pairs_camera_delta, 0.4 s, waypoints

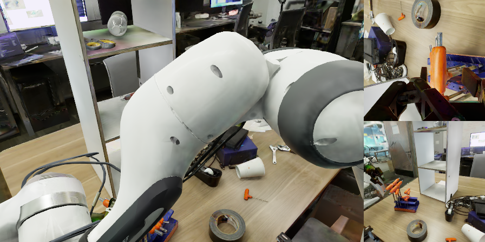R -125 265 625, 53 28 80, -35 93 -9, 47. Camera 836, 0 -85 -53

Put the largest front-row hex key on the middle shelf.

position x=+36 y=+21 z=+58 rotation rx=-0.3 ry=-1.6 rz=-0.9
